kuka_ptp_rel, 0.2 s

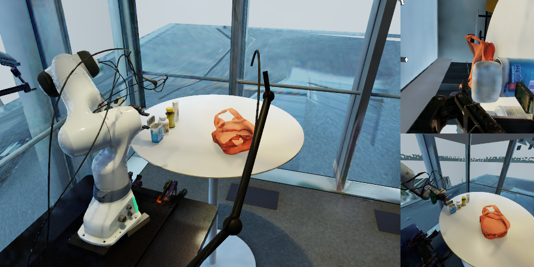R joints 60 60 -24 -87 -38 77 52, 501 137 99, -1 -100 -4, 0 4 -100, 65. Camera -706 -585 782, 82 31 -48, 35 -94 -1

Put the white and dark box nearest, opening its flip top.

PTP_REL {A1 0.34, A2 -0.76, A3 0.58, A4 2.48, A5 1.39, A6 -0.73, A7 -0.79}
GRIP(87.8)
